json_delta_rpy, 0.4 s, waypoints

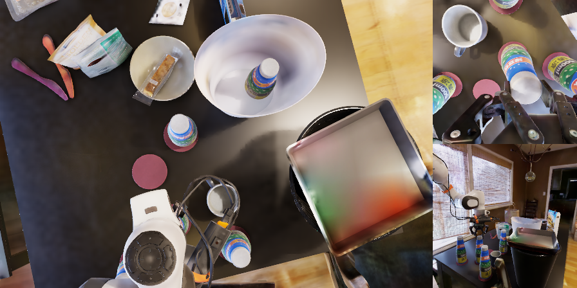R 411 49 205, 0 0 -100, -86 51 0, 41. Camera 519 -25 1153, 8 -3 -100, -2 -100 3

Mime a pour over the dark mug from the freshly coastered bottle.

{"arm": {"position": {"x": -1.5, "y": 0.1, "z": 2.0}, "grip": 1.00}}
